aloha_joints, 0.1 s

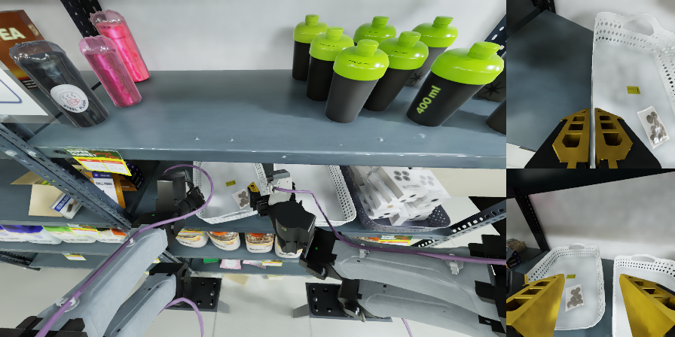R joints 62 65 20 37 44 8, 250 -5 201, 95 30 -10, 30 -95 -5, 69. L joints 1 51 20 -10 -3 -22, 273 241 88, 75 6 -66, 30 -92 25, 2. Camera -56 12 625, 65 5 -76, 5 -100 -2
[0.010, 0.896, 0.344, -0.174, -0.056, -0.388, 0.02, 1.081, 1.133, 0.355, 0.647, 0.772, 0.139, 0.74]

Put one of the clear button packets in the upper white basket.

[-0.046, 0.753, 0.298, -0.158, -0.071, -0.569, 0.00, 1.164, 0.798, 0.250, 0.331, 1.103, 0.215, 0.76]
